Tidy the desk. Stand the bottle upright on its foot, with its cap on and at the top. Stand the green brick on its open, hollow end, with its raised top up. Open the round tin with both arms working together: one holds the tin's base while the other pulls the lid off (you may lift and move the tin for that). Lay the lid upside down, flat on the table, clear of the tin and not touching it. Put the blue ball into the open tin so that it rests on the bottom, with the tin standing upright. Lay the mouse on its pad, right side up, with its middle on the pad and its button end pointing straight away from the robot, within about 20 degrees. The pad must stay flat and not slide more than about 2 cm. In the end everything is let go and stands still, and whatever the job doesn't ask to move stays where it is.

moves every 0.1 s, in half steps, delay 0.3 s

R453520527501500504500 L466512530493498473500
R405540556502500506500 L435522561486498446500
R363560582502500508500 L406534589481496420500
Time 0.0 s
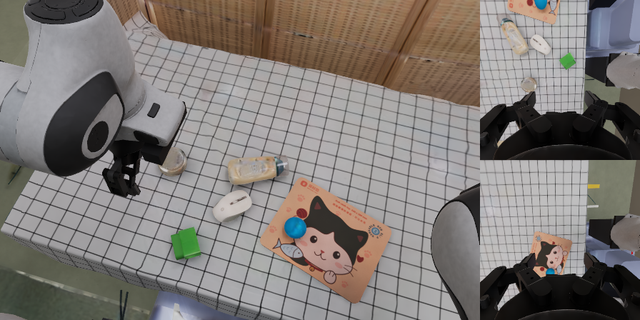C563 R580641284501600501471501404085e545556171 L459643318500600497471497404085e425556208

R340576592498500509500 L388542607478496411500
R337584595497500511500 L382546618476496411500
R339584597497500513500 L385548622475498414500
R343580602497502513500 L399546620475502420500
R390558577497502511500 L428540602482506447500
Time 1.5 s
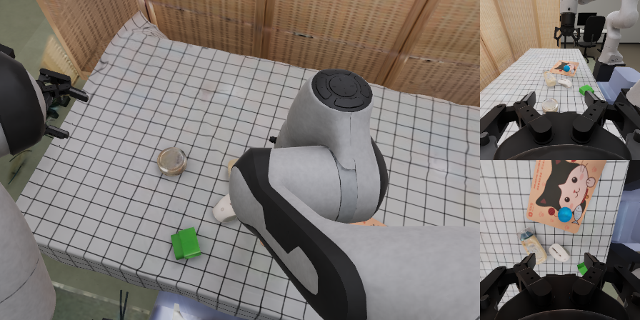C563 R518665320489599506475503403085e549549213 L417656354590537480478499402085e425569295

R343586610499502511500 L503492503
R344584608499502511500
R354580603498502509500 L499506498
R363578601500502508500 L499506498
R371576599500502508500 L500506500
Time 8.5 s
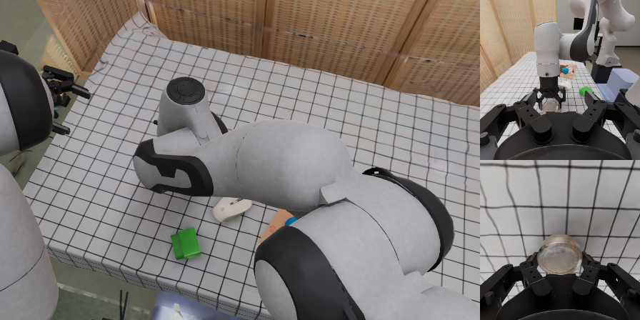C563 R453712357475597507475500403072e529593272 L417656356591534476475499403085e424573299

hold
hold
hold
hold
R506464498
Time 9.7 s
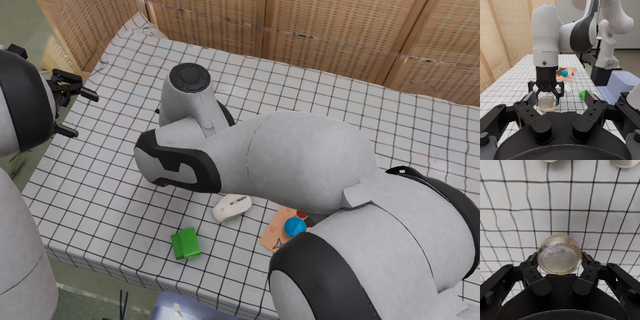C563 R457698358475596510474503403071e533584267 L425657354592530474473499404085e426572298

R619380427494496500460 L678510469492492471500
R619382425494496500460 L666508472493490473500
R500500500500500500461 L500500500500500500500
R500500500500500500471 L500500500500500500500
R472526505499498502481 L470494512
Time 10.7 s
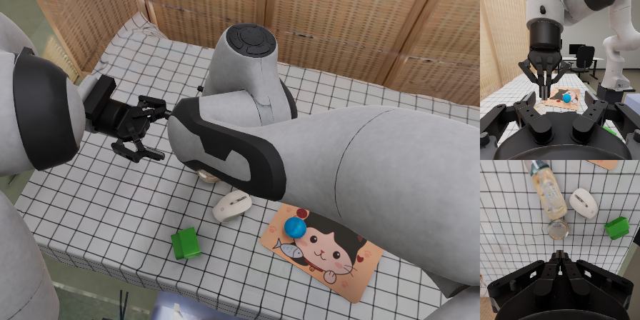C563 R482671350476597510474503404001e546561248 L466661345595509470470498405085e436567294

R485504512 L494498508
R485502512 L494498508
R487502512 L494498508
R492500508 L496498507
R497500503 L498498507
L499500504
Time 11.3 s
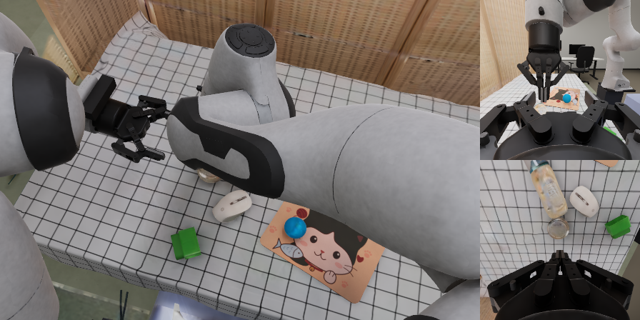C563 R481672350475596509473502404001e546562250 L466661345595509470470498405085e435567294

hold
R501498496
R503498495
R503498497
R503498497
R503498497
R504522499499498498540 L477500508498498494500
R504544501498498501540 L456500514498496492500
R505566503498498501540 L435502519499494488500
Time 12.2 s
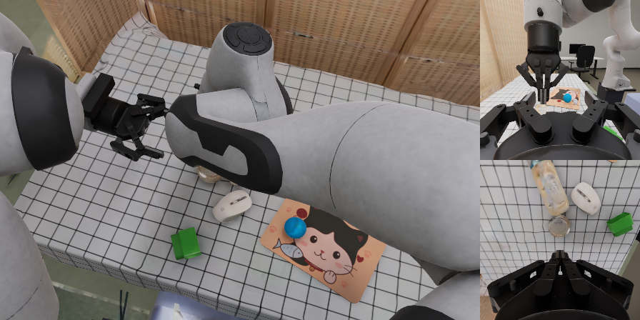C563 R479672352475596509473502404001e546563251 L465661346595510471471499404085e435567294

R506582507496498501540 L423504523501494487500
R505588511499498502540 L421504523500494485500
R504588515501498502540 L423506523503494487500
R501586518501496502540 L448508516503498489500
R499582519501496502533 L472508510506500492500
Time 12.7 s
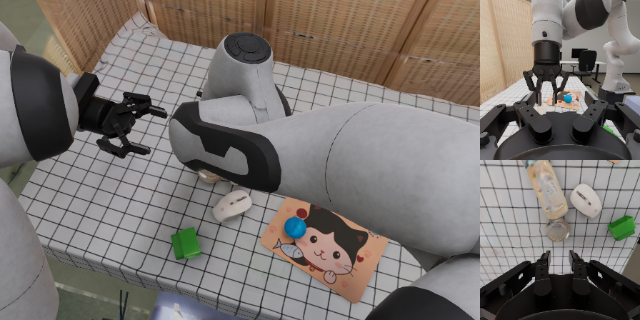C563 R480680351475597507473500404038e546566254 L456660348596504474474497403085e432570297

R497558519503496503523 L493506504507502496500
R496534518503496503514 L504504501507504496500
R496514516505496503500 L506500500505504497500
R498504515504496501500 L506500500506502498500
R499500513504496501500 L504502499
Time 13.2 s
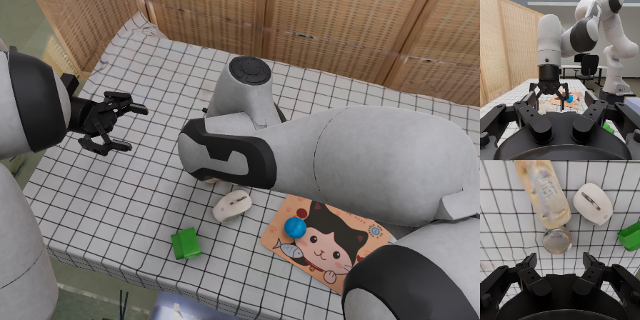C563 R481694351475597504473497404083e545572261 L448661351597500477477497403085e427575301

R499502511
R500504508
R500506506
R499506504
R499504502
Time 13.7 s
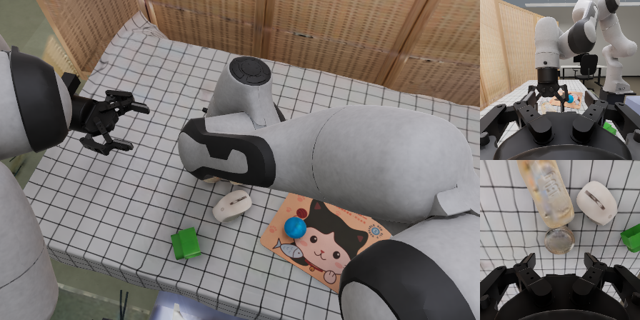C563 R481694353474597505474498403085e545573262 L448661351597499476476500403085e427575302

hold
hold
hold
hold
hold
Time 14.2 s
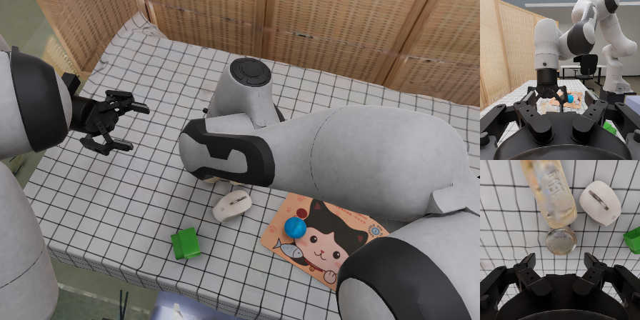C563 R481695353474596506475499403085e545574263 L448661351597500476476500403085e427575302

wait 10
R498528494
R498556492502500499500
R498576492
R495588491
R497582495
R496572499
R497546503
R498524507
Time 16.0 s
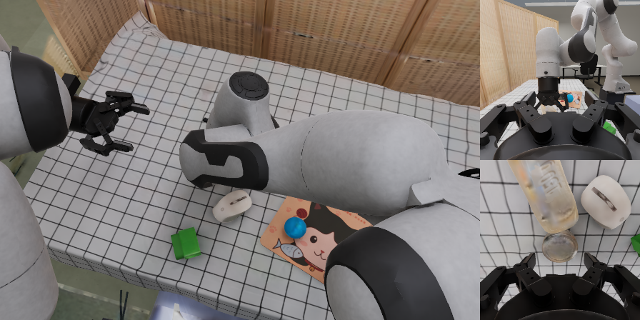C563 R480704352474596506474499403085e543577266 L448661351597500476476500403085e427575302

R499508511
R499500511
R500500508
R501504504
R501506502
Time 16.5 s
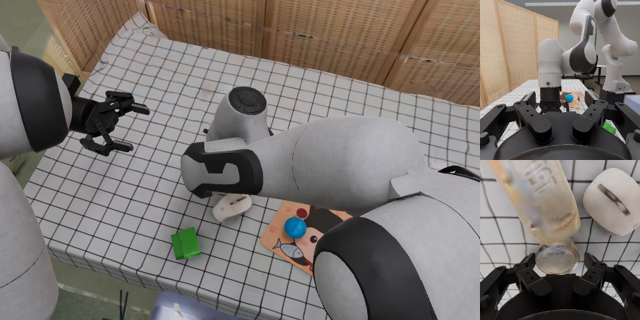C563 R479711351474596506474499403085e542581269 L448661351597500476476500403085e427575302

R500506500
hold
hold
hold
hold
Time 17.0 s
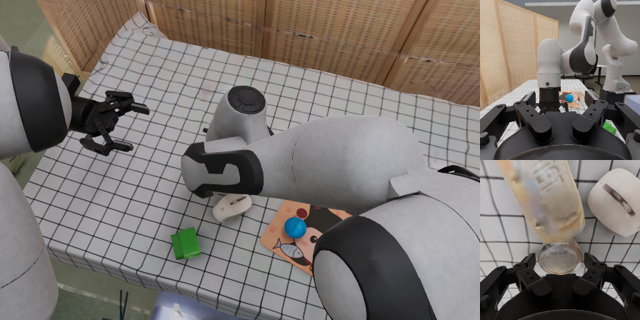C563 R479712352474596506475500403085e542582269 L448661351597500476476500403085e427575301

hold
hold
hold
hold
R501498498499500498460
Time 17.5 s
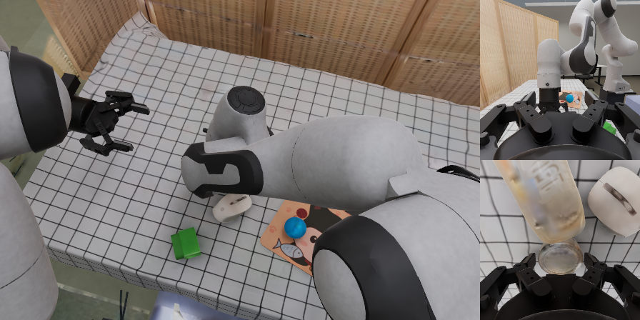C563 R479712353474596507475500403085e542582269 L448661351597500476476500403085e427575301

R501498498499500498460
R501498498500500500460
R501500498500500500460
R501500498500500500460
R501500498500500500460
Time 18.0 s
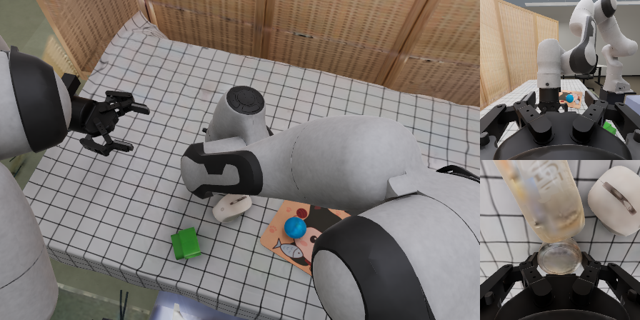C563 R479712353474596507475500403072e542582269 L448661351597500476476500403085e427575301

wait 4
R501464498
R501430498
R509392494
R516366483
R531348467 L553502490
R546344455494500500490 L604502480
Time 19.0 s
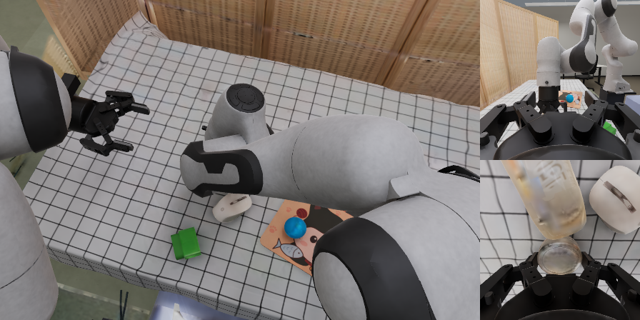C563 R479708354474596508475502403072e542580268 L448661351597500476476500403085e427575301

R563342440494500500490 L648502473499502498500
R575344432494498500490 L670496469
R585348423494496502490 L665492468
R590354418496496501490 L651488470
R593364415 L632484473498492499500
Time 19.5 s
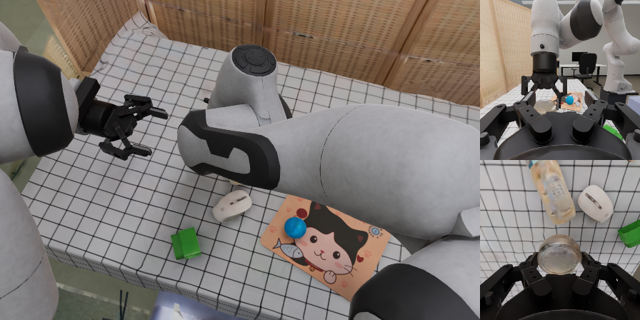C563 R484682353475596509473502404072e546567255 L461662348596500473473500404085e431572299

R595376413 L616480475498492499500
R568416428 L575482486498492499500
R539454444 L539484498498492501500
R516486460496496501490 L510488508498490501500
R502504470494496502490 L497490513498490499500
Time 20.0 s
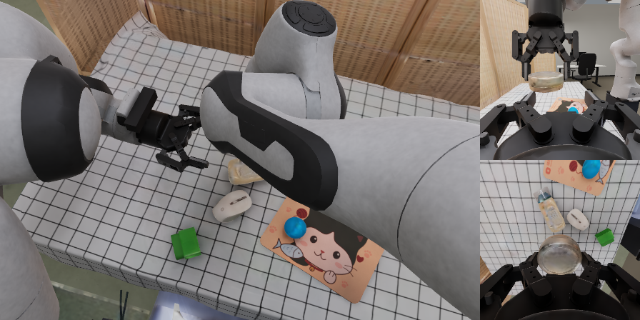C563 R499656344475596509473502404072e550554235 L489662341596500471471501404085e440566293

R498506478495496503490 L498492515498492499500
R497502480495496503490 L498492515497492497500
R498498486497496503490 L497494513498494499500
R499496490 L498496509
R503494495 L499498504
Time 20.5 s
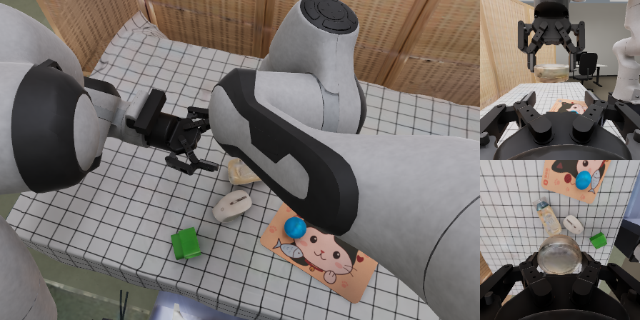C563 R503653340476597508473501404072e550551228 L493661340596500472472501404085e441564290

R501494496
R501496498
hold
hold
hold
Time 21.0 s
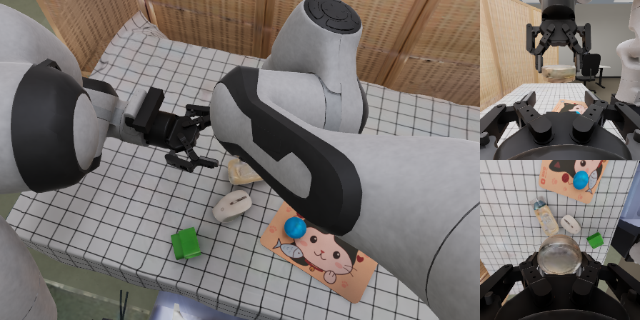C563 R503653339475596507475500403072e550551227 L492661342597500475475500403085e441564290

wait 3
L527492493
L552486486
L570482481
L577484479
L567486480
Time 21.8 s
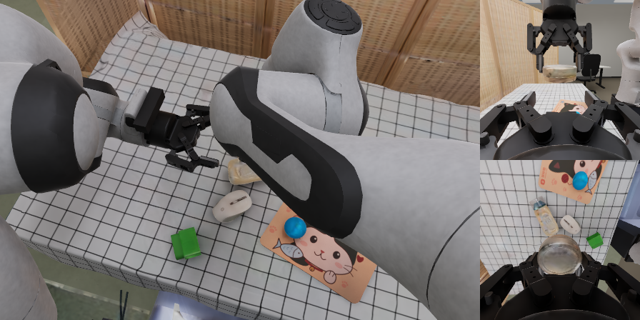C563 R503652338475597507475500403072e550551226 L494660341597499475475500403085e441564290

L554488484
L532494489
L515498496
L504502501
L502504501
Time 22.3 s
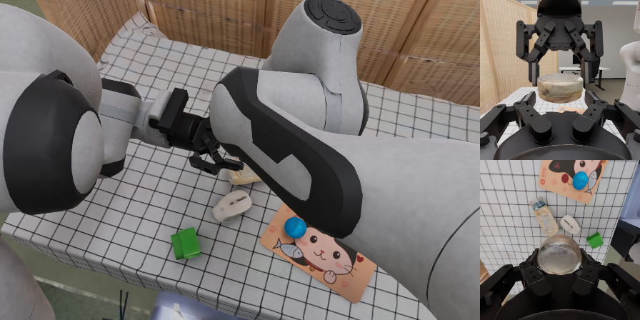C563 R503652338475597507475500403072e550551226 L505657338596498473473500404085e444562286

L502506501
L502506501
L502504501
hold
hold
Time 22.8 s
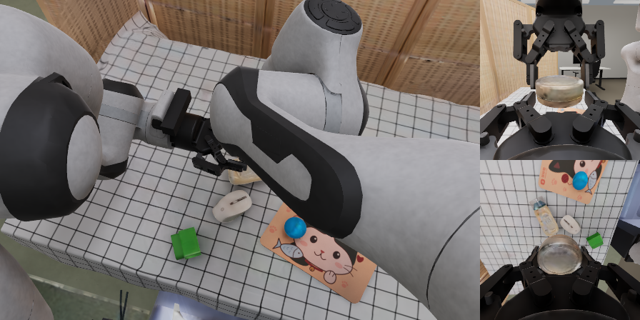C563 R503652338475597507475500403072e550551226 L507656338597499474474500403085e444561284

hold
hold
hold
hold
L498500501500500500460
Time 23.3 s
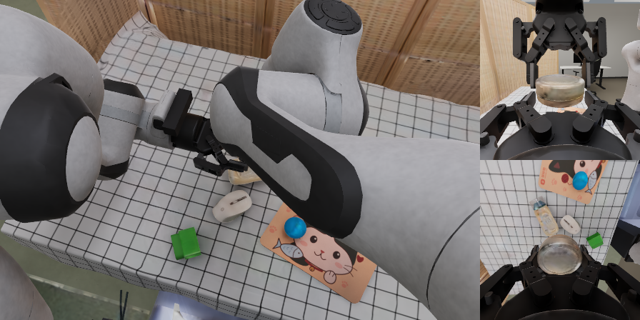C563 R503652338475597507475500403072e550551226 L507657338597500474474500403085e444561284

L498500501500500500460
L500500500500500500460
L500500500500500500460
L500500500500500500460
L500500500500500500460
L500500500500500500460
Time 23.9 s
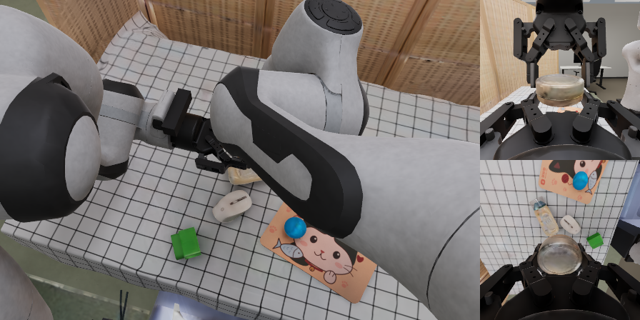C563 R503652338475597507474500403072e550551226 L507657338597500475475500403069e444561284

hold
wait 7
R499500502500500500514
R499500502500500500512
R499498502500500500512
R498498501500500500506
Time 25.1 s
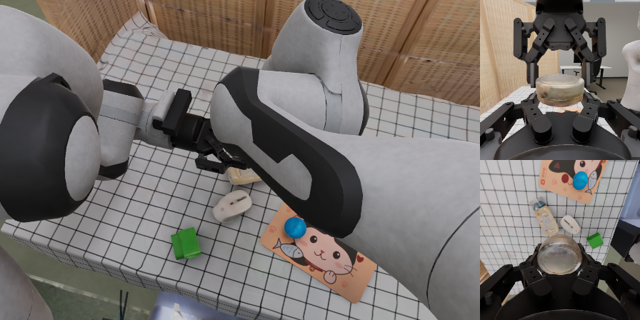C563 R503652338475597507474500403072e550551226 L507657338597500475475500403069e444561284

R498494501507500527500
R496492499514500554500
R503492497522498575500
R520496490525500580500
R526496487527502580500
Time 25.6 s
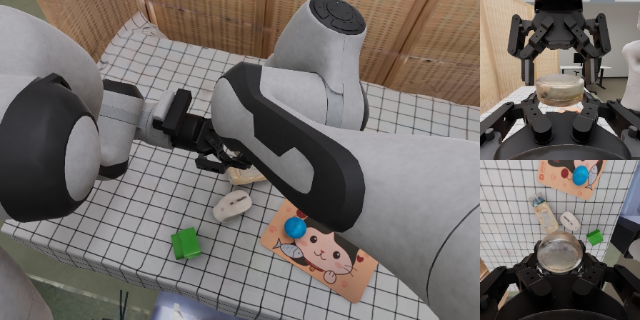C563 R500652339467594507474499403085e550551227 L507657338597500475475500403069e444561284

R518492483528502582500
R516492481530500581500 L499496498
R510494485529500585500 L499496498
R507498488529498587500 L499498498
R504500491528500588500
